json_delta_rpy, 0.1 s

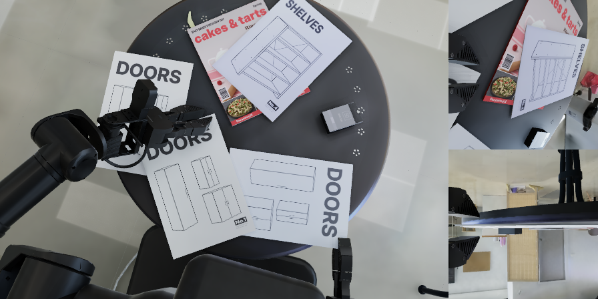R 211 -233 3, 98 19 -4, 4 0 100, 28. L 412 158 23, 49 -60 -63, -54 -78 33, 27. Camera 154 34 1048, 19 5 -98, 26 -97 0

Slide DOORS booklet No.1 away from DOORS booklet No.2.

{"left": {"position": {"x": -1.1, "y": -0.2, "z": 0.0}, "grip": 0.26}}
